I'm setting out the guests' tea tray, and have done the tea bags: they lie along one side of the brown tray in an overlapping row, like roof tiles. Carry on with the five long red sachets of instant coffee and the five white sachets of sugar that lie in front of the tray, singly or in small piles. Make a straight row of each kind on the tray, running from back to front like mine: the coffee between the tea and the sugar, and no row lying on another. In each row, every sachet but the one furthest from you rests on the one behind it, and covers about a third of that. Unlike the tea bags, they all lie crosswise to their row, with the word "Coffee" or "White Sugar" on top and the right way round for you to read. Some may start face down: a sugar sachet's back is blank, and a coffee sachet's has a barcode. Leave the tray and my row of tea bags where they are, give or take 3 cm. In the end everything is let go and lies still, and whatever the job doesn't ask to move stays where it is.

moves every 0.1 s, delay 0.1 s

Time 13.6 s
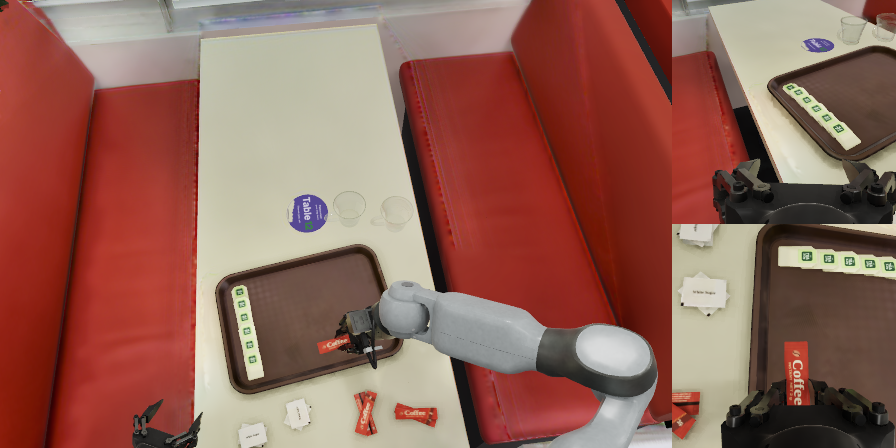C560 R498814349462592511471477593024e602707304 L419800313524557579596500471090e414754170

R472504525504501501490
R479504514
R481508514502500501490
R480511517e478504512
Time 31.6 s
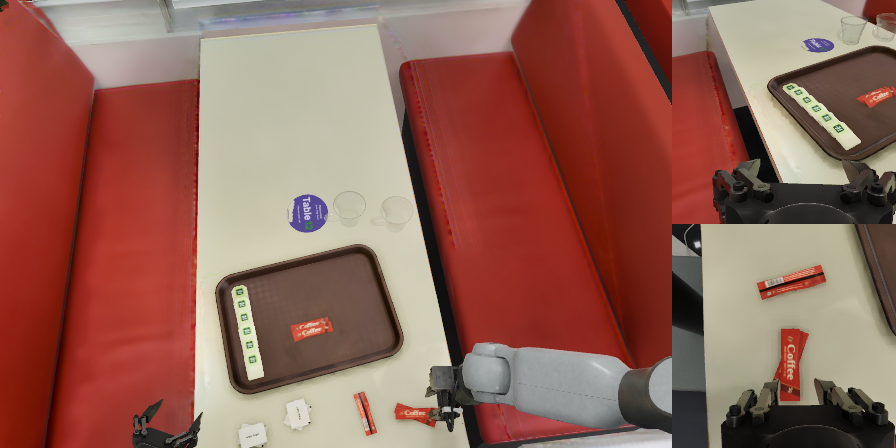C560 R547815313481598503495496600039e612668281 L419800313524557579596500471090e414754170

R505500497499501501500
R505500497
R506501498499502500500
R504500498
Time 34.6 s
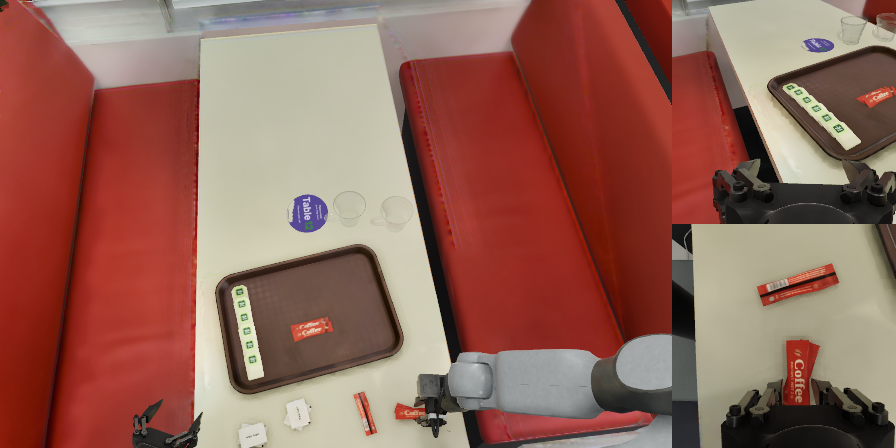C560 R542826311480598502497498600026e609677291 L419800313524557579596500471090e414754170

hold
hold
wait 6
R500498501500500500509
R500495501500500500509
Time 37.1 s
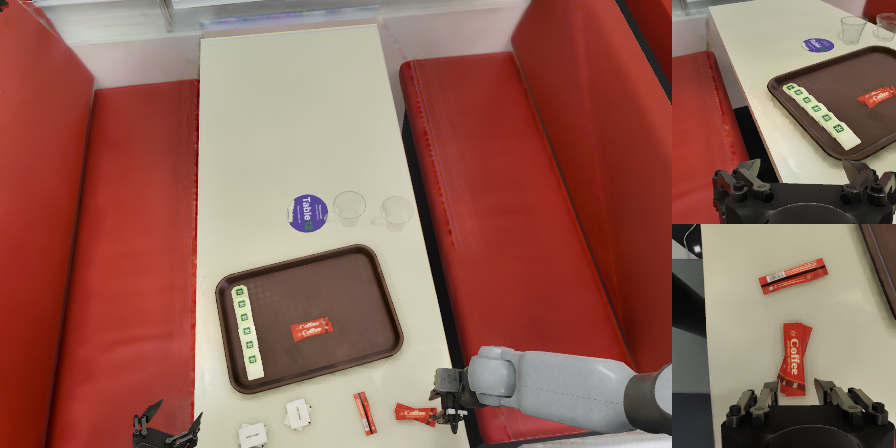C560 R548817311480598502498497600039e613670281 L419800313524557579596500471090e414754170

R486514500
R489512500
R492508500
R496508500
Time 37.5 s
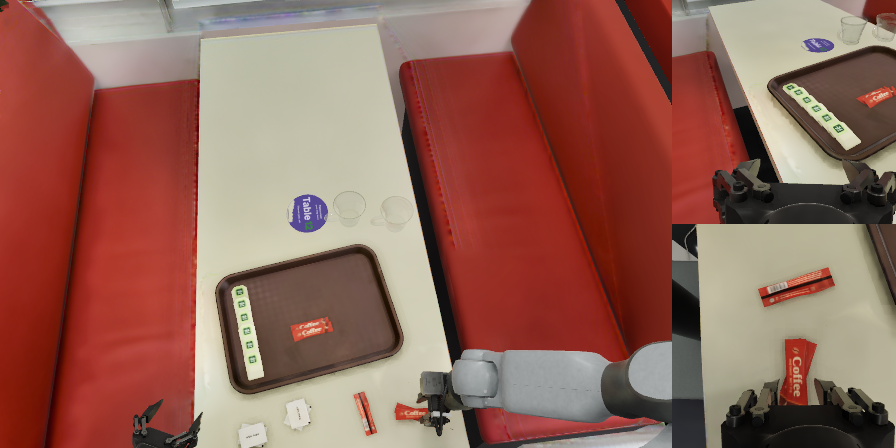C560 R542822311480598502497497600039e610674288 L419800313524557579596500471090e414754170

R499508501
R500508501
R499507501
R499506501
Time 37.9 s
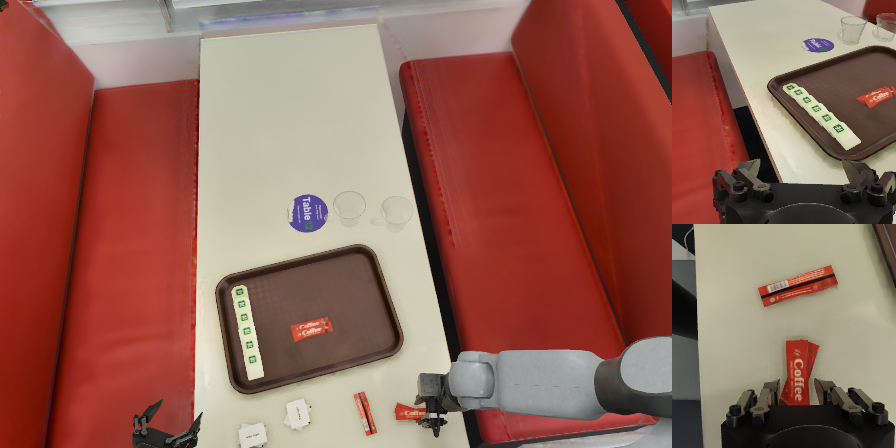C560 R542824311480598502497498600039e609676290 L419800313524557579596500471090e414754170

R499506501
R500506501
R500504501
R500502501500499500477
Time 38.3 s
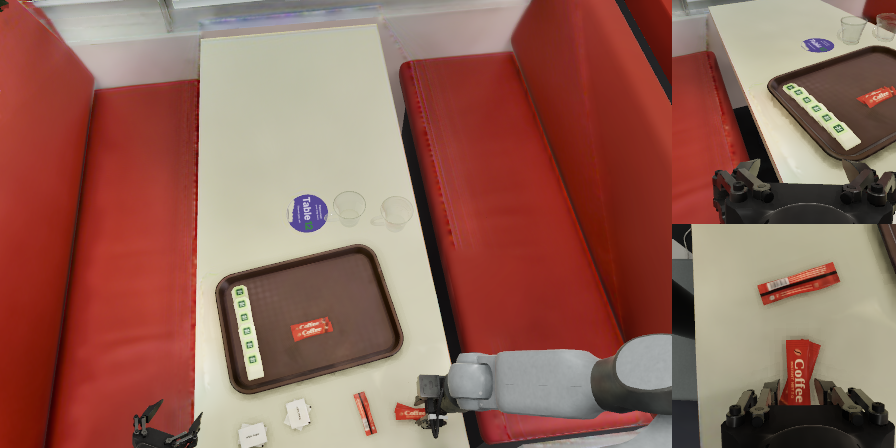C560 R542826311480598502497498600039e609677291 L419800313524557579596500471090e414754170

R499501502500499500477
R500501501500500500485
R500501501500500500492
R500501501500500500492
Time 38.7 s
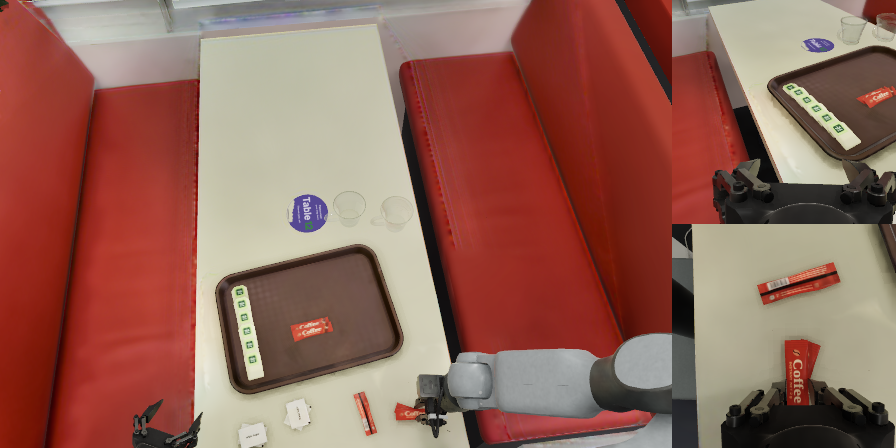C560 R542827311480598501496498600024e609677291 L419800313524557579596500471090e414754170

R500501501500500500492
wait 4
R500487500502499501476
R500472500504497501490
R489470509505497501490
R480476518505497501490
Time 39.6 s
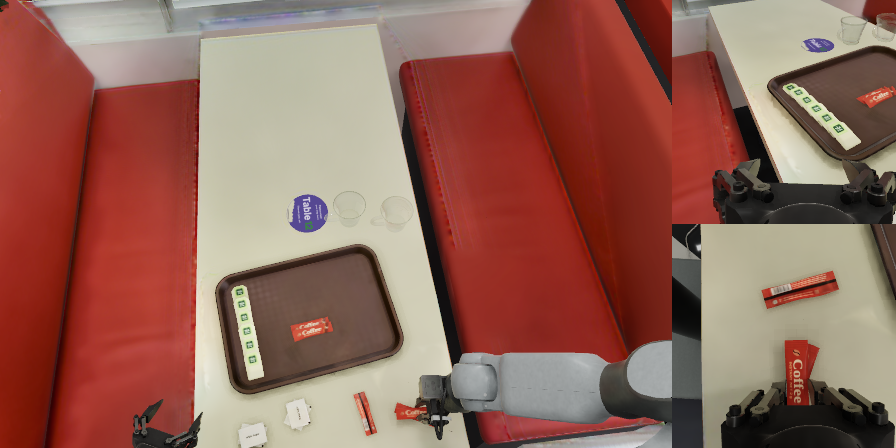C560 R541821311479598504494495600024e609674288 L419800313524557579596500471090e414754170

R477481519504497501490
R475487520504497500490
R473491524504497500490
R472494522503496500490
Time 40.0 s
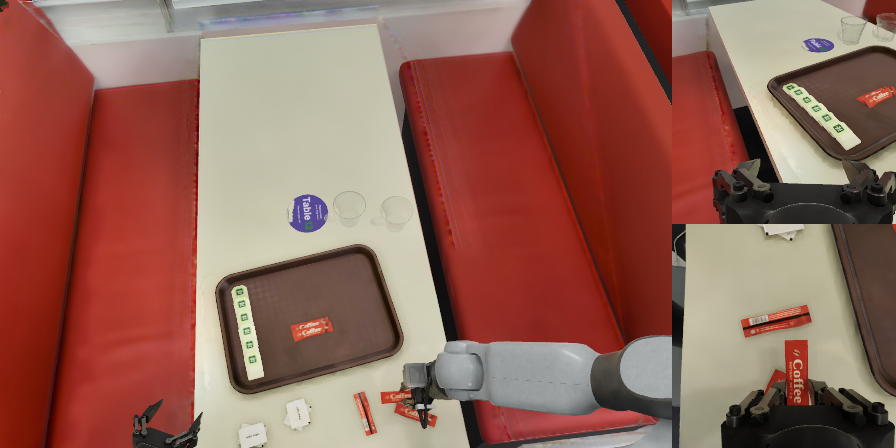C560 R532814319478597509490489599024e605671290 L419800313524557579596500471090e414754170

R472496522504496500490
R471497522504497500490
R471498521503497501490e474498518
R471499522503497501490e472498518
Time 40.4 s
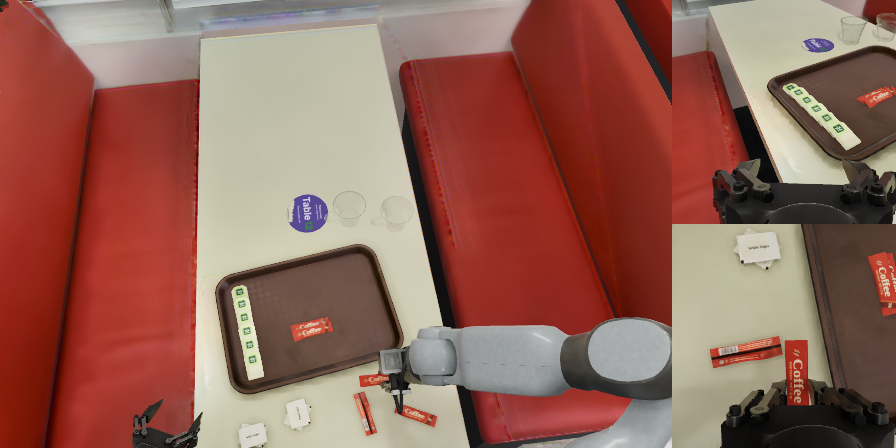C560 R520813328476596513487484598024e597671297 L419800313524557579596500471090e414754170

R472500523504496499490
R471500522504496500490
R471501521504497500490
R471502522504497500490
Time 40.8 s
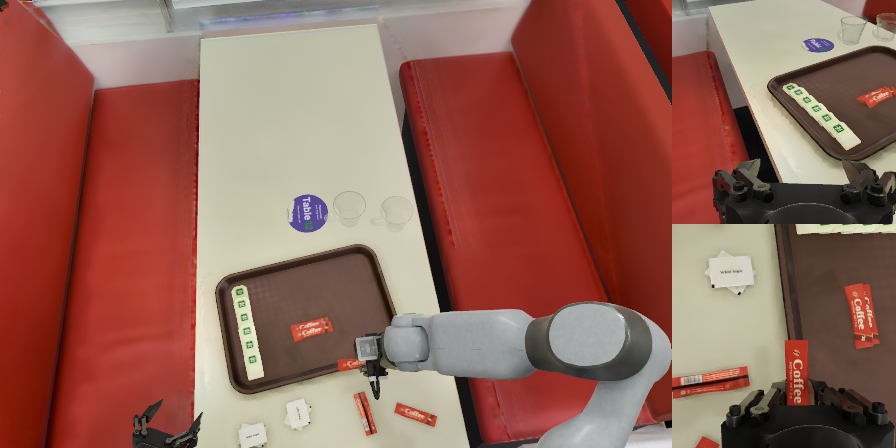C560 R509813337475595517483478596024e587672303 L419800313524557579596500471090e414754170

R471502521503497500490
R471503522503497500490
R471505521504497500490
R471506520504497500490
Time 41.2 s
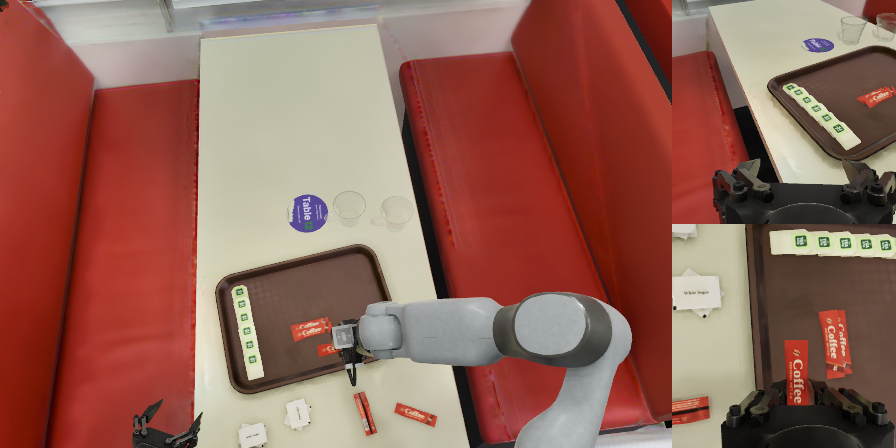C560 R497814347474594521479473594024e578675309 L419800313524557579596500471090e414754170

R474510518503497500490
R478512516503497500490e489523512
R482513512502497500490e494524510
R485511508501499501490
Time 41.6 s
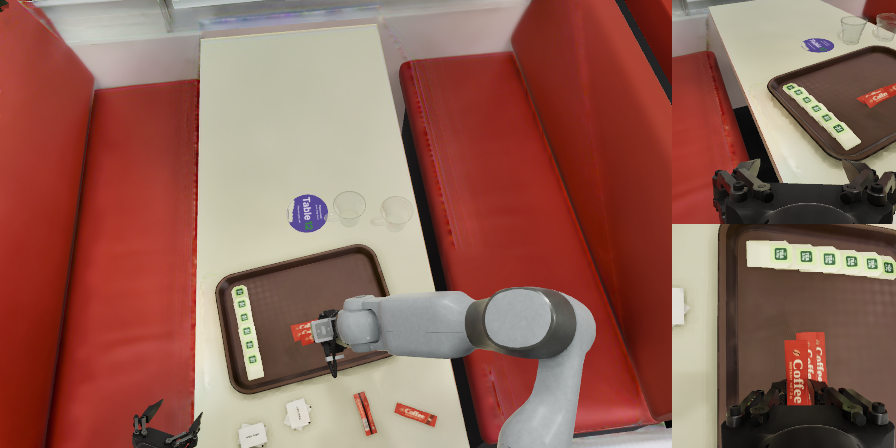C560 R488818354473593525475469592024e571681313 L419800313524557579596500471090e414754170

R490507507
R495508502501499500490
R498509500
R500510499e506514502
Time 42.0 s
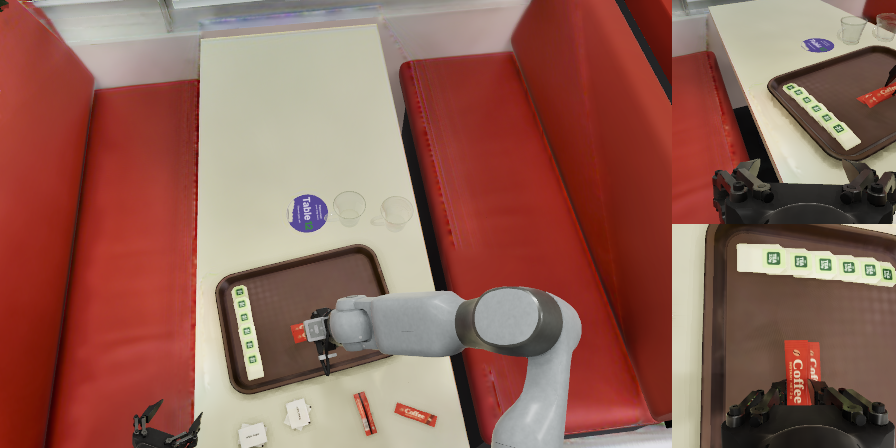C560 R484821356472592526475467591024e569686315 L419800313524557579596500471090e414754170

R501508500501499499490e508514502
R500506499
R500505499
R501505500
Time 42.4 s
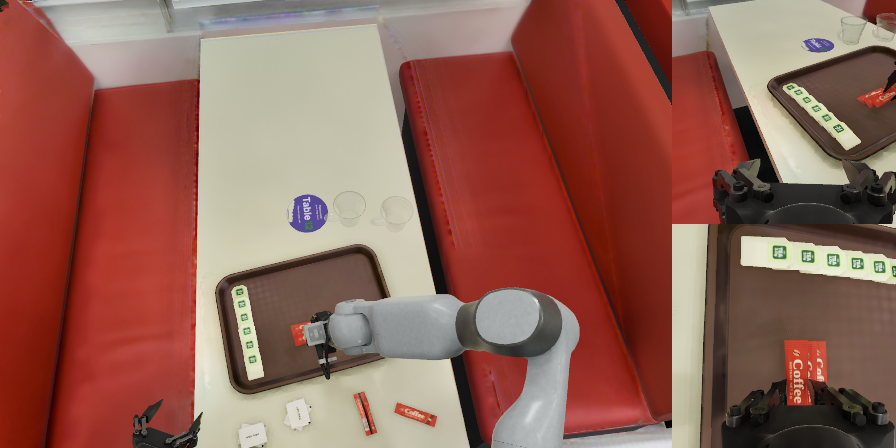C560 R484824356473592526474466590024e570690316 L419800313524557579596500471090e414754170

R501505500
R501505500501499500490
R501503500e504506500
Re504504500
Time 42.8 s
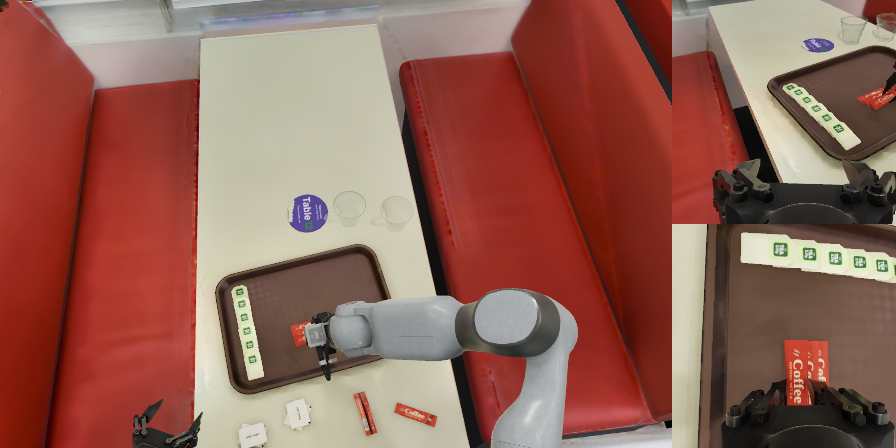C560 R484826356472592527473465590024e570692316 L419800313524557579596500471090e414754170

hold
hold
hold
R500499499500500500514
R500499499500500500512
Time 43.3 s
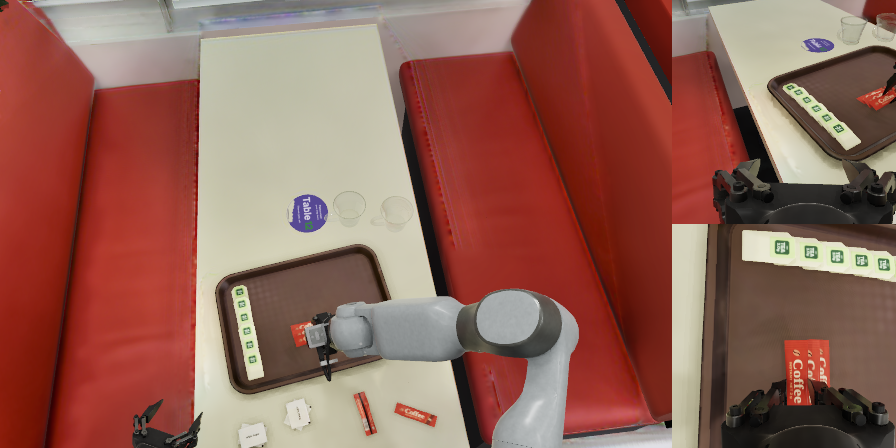C560 R484826356472592527473465590025e571693316 L419800313524557579596500471090e414754170

R500499500500500500510
hold
hold
hold
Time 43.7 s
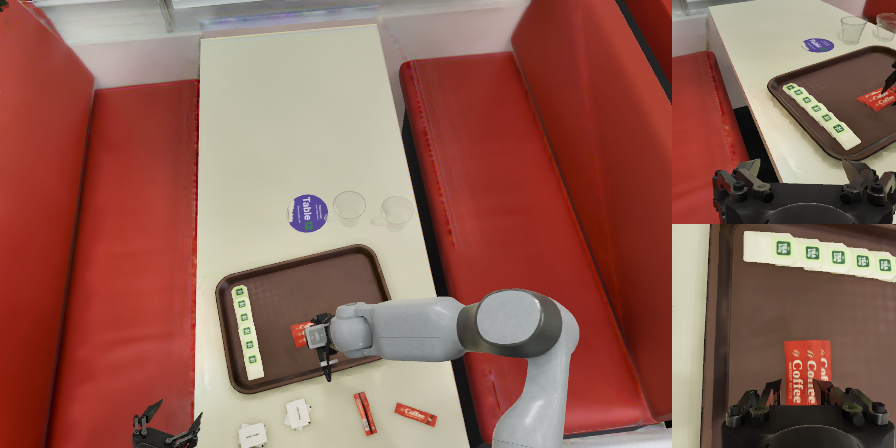C560 R484826356472592527473466590035e571692316 L419800313524557579596500471090e414754170

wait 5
R500487500496500501500
R500474500493499503500
R497465490493499504537
R497466470491499504537
R495477460492498504525e519490491
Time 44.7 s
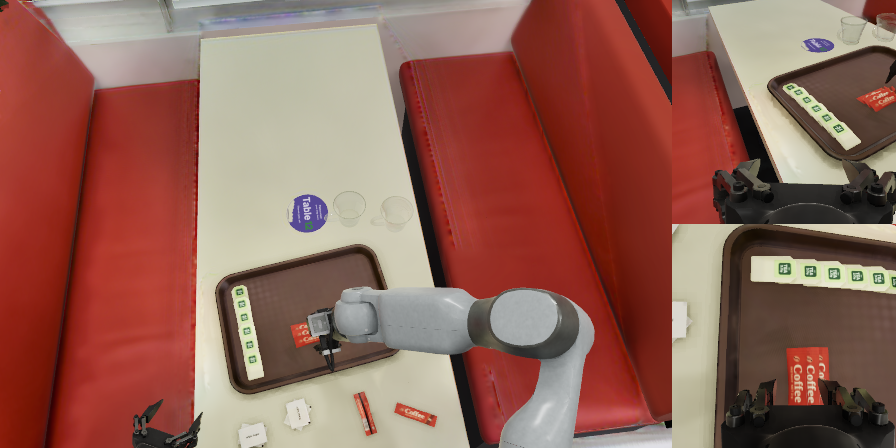C560 R484816351469594516473475593055e575687314 L419800313524557579596500471090e414754170

R496488465494499503508e516497494
R496494463493499502500
R497496476496499502500
R497498477496499502500
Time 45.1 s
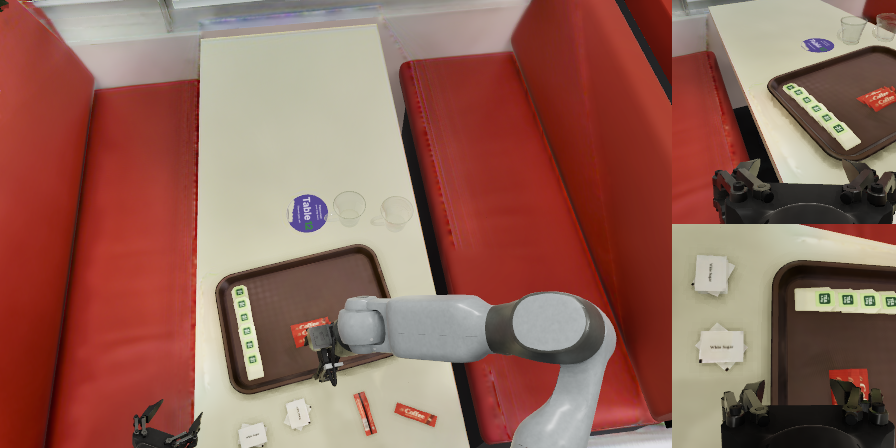C560 R483811336465594506472483594071e580684312 L419800313524557579596500471090e414754170

R496500469494499502500
R495500465493498503500
R497501474495499502500
R499504479496499501500e500500500
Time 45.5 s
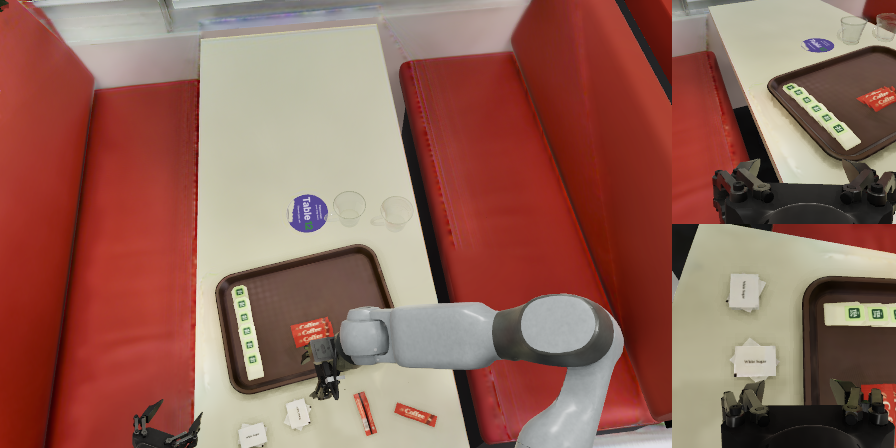C560 R481810325462593499471489595071e583685311 L419800313524557579596500471090e414754170

R498506481497499501500e498500501
R499507483497499501500
R499506485497499501500
R500507487
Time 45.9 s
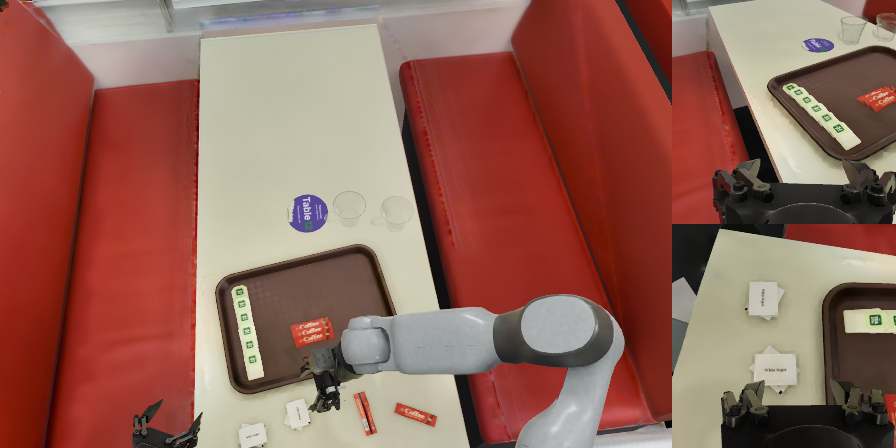C560 R481811319461592495470492595071e583685311 L419800313524557579596500471090e414754170

R500506489498500501500
R500505490497500501500
R500504492
R500504493
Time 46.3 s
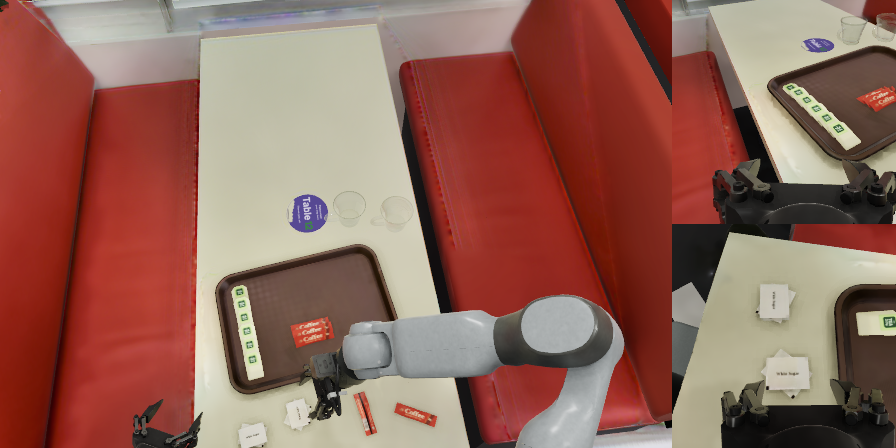C560 R480813315460591492470495595071e583687311 L419800313524557579596500471090e414754170

R500504493
R500504493498500500500
R501503494
R501503497
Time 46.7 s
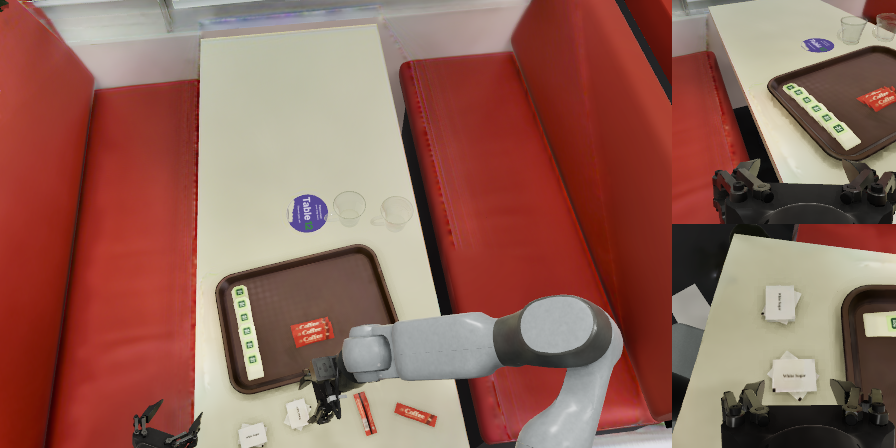C560 R480813313460591491470496595071e583687311 L419800313524557579596500471090e414754170

R500502498
R500502498
R500502498
R500502498
R501502498
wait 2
